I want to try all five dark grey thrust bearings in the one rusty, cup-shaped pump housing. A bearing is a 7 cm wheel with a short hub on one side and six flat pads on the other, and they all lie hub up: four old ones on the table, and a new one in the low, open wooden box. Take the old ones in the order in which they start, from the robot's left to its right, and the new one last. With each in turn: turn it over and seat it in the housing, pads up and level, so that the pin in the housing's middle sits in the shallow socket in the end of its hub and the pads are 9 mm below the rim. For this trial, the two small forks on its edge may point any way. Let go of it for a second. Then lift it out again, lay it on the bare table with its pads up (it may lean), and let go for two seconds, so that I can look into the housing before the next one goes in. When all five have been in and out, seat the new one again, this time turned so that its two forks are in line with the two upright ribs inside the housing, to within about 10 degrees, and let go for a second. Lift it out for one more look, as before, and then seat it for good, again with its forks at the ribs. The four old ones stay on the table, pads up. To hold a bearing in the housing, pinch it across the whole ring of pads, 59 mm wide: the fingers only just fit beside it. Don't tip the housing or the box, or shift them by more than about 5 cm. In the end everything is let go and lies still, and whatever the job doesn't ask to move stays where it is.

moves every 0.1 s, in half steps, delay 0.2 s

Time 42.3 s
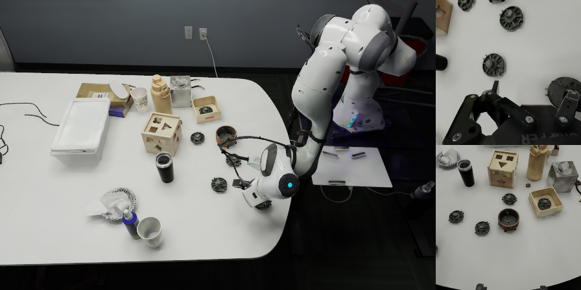C551 R525764410468578553594535505088e591621435

R417534530583456478500
R419542530579464478500
R431550531564474482500
R441556532552482485500
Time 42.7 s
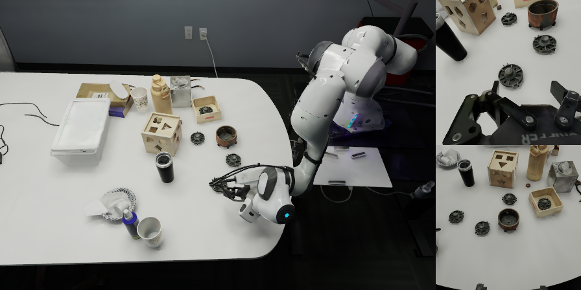C551 R513767415457555571590516541088e591638427

R459552526535492489500
R472544521523498494500
R483526512512500497500
R491510507508502499500
